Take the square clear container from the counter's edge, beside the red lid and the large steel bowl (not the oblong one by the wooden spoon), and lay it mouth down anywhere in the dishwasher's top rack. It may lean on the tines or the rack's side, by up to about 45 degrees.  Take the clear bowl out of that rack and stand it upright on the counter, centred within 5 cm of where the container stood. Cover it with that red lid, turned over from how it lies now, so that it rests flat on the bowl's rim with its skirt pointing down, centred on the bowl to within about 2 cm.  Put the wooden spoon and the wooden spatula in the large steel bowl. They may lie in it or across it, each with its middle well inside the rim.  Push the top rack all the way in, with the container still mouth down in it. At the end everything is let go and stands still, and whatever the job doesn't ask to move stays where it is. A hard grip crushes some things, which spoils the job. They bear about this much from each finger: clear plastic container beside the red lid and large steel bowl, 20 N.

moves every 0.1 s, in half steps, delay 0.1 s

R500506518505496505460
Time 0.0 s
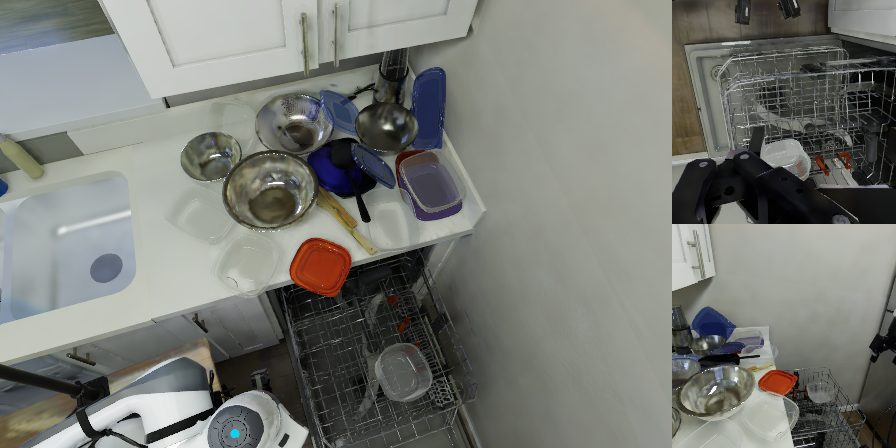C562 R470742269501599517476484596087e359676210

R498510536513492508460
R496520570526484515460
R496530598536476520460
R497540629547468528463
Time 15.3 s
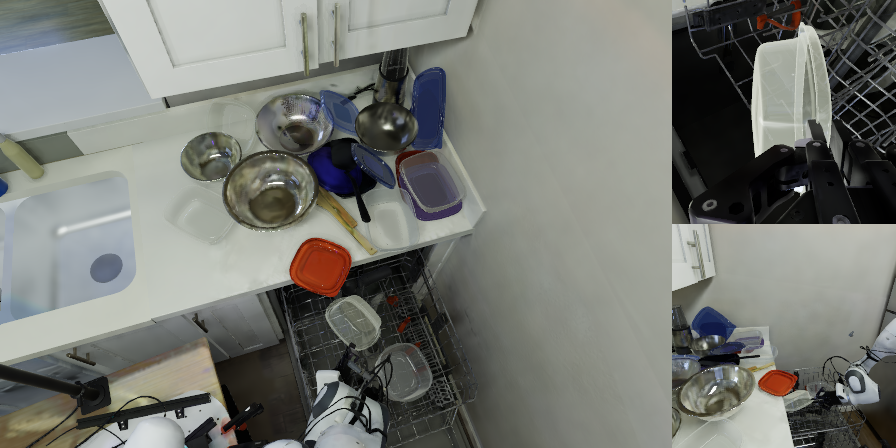C562 R517840322527553580454580462011e484701227

R500496496
R502496496
R502496496
R500496498
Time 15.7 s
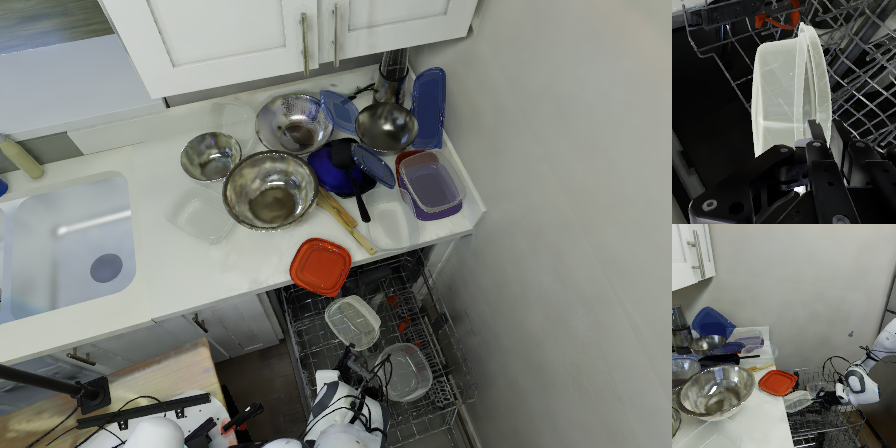C562 R517840322527554580454580462011e484701227

hold
hold
hold
hold
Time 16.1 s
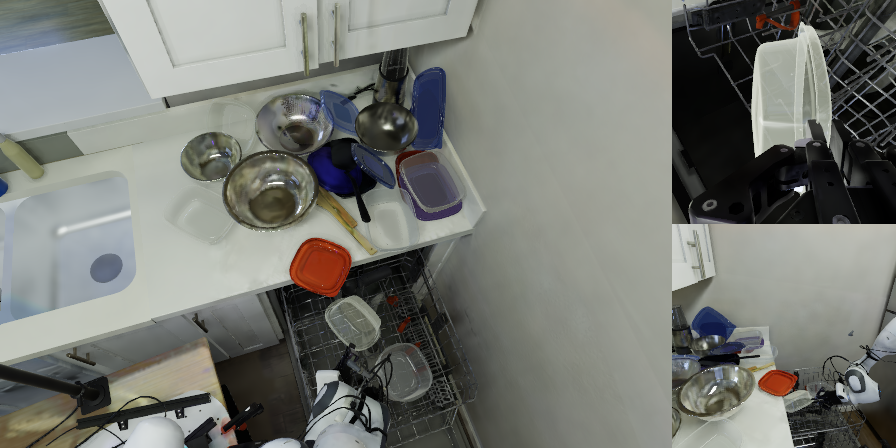C562 R517840321527554580454580461011e484701227

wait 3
R502528500
R502554500
R502556502
R505568509
R509570513
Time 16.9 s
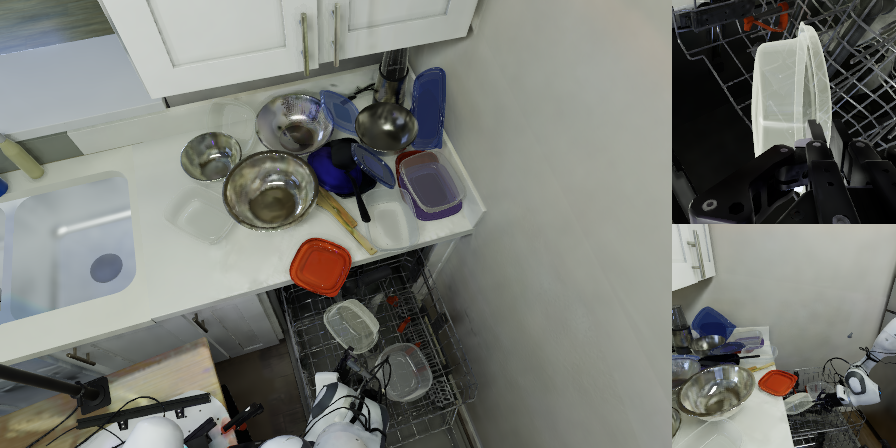C562 R516843320526556579453579460011e485702228

R511560513504500496500
R511558513505500495500
R511554513505500495500
R511550511505500495500
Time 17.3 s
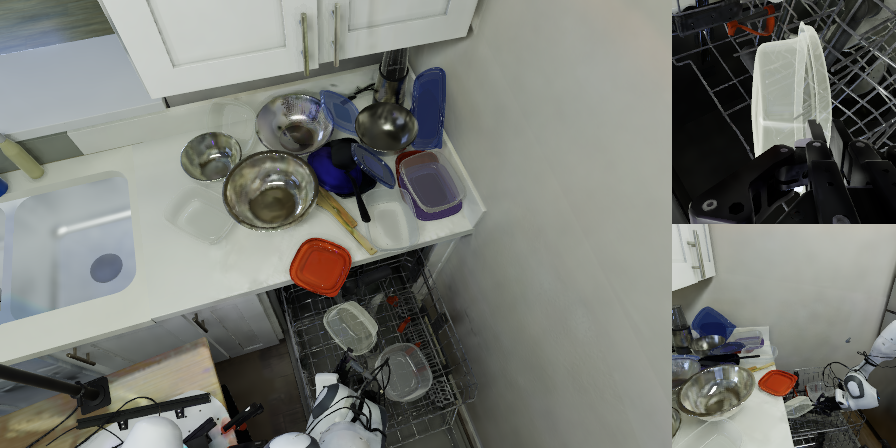C562 R515850320526556579453578460011e487708230

R511540511504500496500
R511536511504500496500
R509534511504500496500
R509534511505498495500
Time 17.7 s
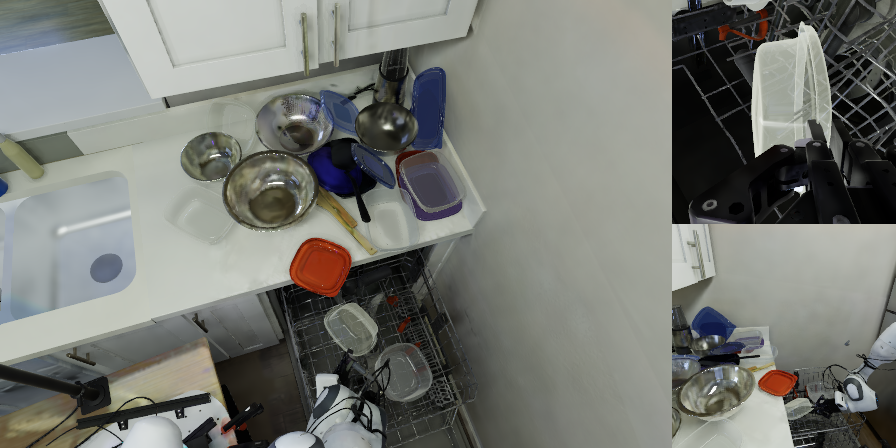C562 R516854320526556578452578460011e488711230

R507536511505498495500
R507532511505498495500
R505530513504498496500
R505528513504498496500
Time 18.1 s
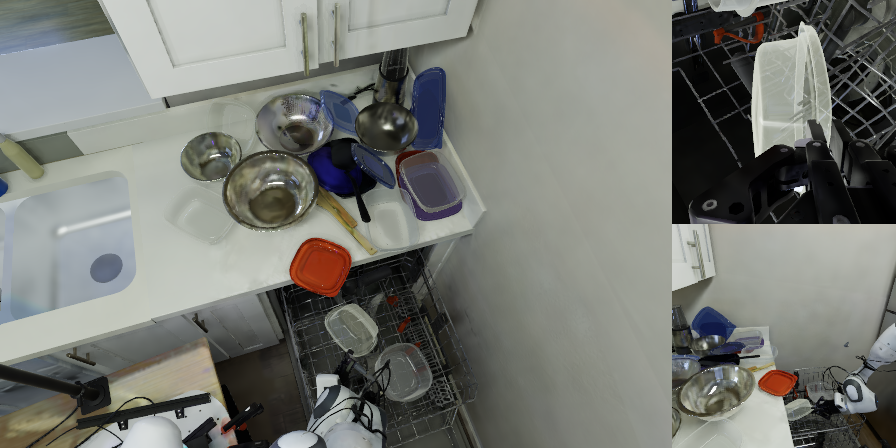C562 R516856320526556578452578460011e489713231

R505526511505498495500
R505522511505498495500
R505520511505498495518
R505518509504498496518
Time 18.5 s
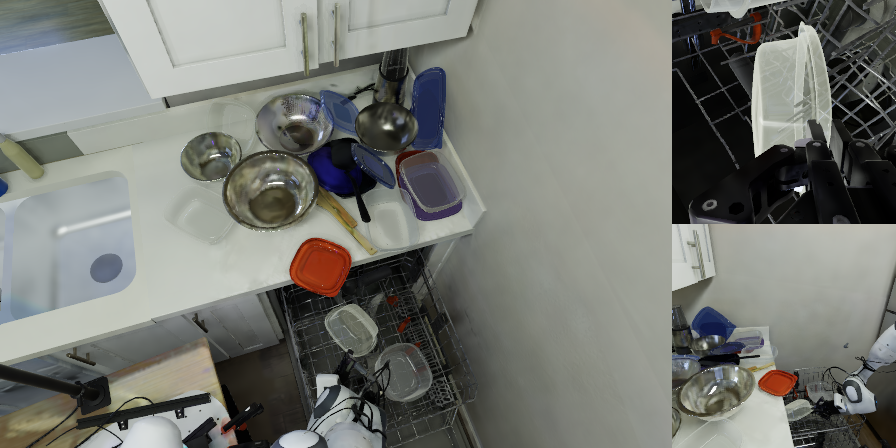C562 R516858320526556578452578460012e489715231

R505518509504498496517
R505518509504498496508
R503516508
R501514506
